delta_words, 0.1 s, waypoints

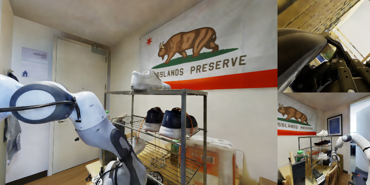R 34 491 675, 41 29 86, -57 -66 49, 9. Camera 601, 0 -3 100, 100 -2 0

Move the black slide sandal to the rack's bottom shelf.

R right 7 down 12 away 24 tipaway 2 cw 2 tipleft 2 close 9
